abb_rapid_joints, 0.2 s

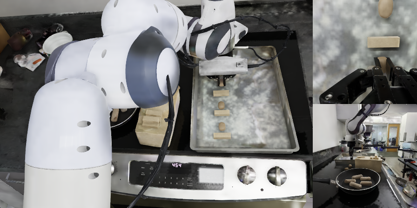R joints -2 53 -16 -85 17 137 -26, 683 -187 28, 0 -2 -100, -3 100 -2, 15. Camera -4 -208 872, 56 22 -80, 14 -98 -17
MoveAbsJ [-1.9,53.2,-15.7,-85.4,16.7,137.0,-26.2], vmax, fine, tool0;
g_MoveTo 14.6;

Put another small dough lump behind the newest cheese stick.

MoveAbsJ [-3.2,52.4,-14.3,-86.4,17.2,137.2,-28.4], vmax, fine, tool0;
g_MoveTo 0.3;
